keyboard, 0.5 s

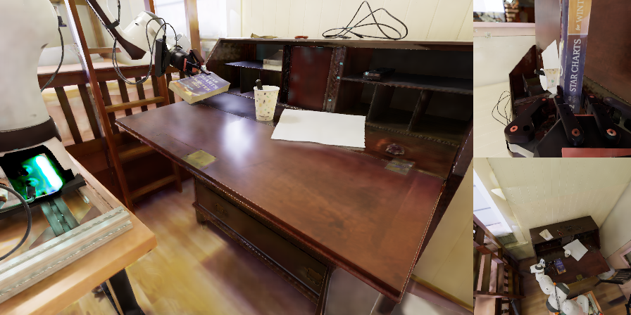R -115 148 903, 75 37 -55, -27 93 26, 30. Camera 281, 0 48 88, 100 1 0

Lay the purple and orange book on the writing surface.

> a5 f51 s7 i1 e4 j2 x30
